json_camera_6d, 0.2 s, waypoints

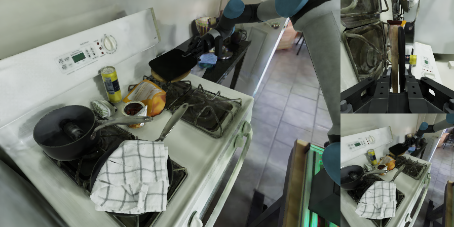R 74 -259 825, -75 60 -29, -17 -59 -79, 17. Camera 510, 1 -71 -70
{"arm": {"position": [0.074, -0.259, 0.825], "rotation": [0.640, 0.542, -0.545, -0.171, -0.591, -0.789], "gripper": 0.017}}

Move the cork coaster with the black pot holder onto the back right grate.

{"arm": {"position": [0.070, -0.244, 0.839], "rotation": [0.642, 0.537, -0.548, -0.172, -0.595, -0.785], "gripper": 0.000}}
